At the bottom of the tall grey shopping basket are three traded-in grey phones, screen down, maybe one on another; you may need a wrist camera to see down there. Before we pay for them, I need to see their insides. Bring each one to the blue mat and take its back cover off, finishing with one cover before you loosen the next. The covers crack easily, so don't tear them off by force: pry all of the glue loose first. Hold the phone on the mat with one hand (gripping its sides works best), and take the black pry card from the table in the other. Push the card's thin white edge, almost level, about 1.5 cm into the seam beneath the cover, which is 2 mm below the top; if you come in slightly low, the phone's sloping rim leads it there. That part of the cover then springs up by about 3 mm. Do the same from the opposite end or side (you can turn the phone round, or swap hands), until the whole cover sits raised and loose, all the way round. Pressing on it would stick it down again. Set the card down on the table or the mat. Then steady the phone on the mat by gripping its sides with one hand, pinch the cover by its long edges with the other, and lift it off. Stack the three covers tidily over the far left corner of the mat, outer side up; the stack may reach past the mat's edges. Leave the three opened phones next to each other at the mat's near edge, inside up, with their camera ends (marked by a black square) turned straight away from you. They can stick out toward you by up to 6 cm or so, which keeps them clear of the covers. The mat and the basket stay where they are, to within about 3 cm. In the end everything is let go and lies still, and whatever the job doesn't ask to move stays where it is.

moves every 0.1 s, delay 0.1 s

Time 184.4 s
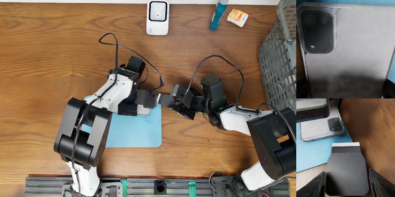C572 R518722319425560528531496595046 L482729317501600499493499400075

R494505490498497499490 L500502500
R496504493 L500502500
R496504494 L500502500
R497505493499498499490 L500502500
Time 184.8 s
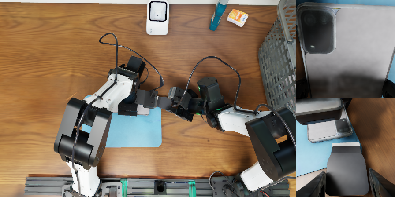C572 R516723316424560525529497596046 L482729317501600499493499400075

R498505494 L501502500
R498506493498499499490 L501502500
R497507492498498499490 L500502500
R497507492 L500502500
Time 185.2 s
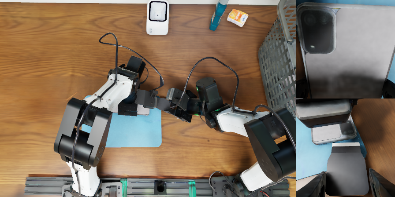C572 R515723315423560523526497596046 L482729317501600499493499400075

R500507494 L500502500
R501507495 L500502500
R502507496 L500502500
R502507496 L500502500
R502507496 L500502500
R502507496 L501502500
